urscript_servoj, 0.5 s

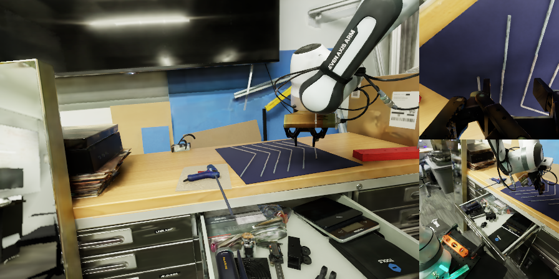R joints -29 17 13 -118 -41 155 61, 646 -201 86, 31 -31 -90, 70 72 -1, 51. Camera 73 357 298, 92 -31 -23, -33 -94 -7
servoj([-0.5046, 0.3038, 0.2296, -2.0572, -0.7147, 2.6997, 1.0665])
rq_move(100)

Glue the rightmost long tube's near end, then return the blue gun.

servoj([-0.4749, 0.3434, 0.2440, -1.9920, -0.6679, 2.6458, 0.8824])
rq_move(101)
